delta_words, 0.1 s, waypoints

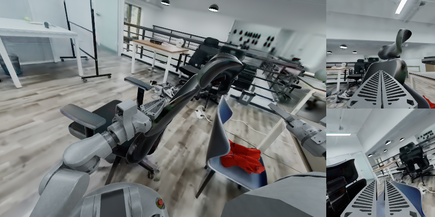R 567 218 522, -19 -8 98, 88 44 20, 20. L 52 264 480, 62 -23 75, 77 1 -64, 0. Base. Head -22 35. Camera 1174, 10 53 84, 98 -19 0

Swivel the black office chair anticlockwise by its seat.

R left 8 up 11 away 3 tipaway 1 ccw 1 tipright 2 open 1 L right 15 away 11 tipaway 1 tipright 1 B500500500 E500500
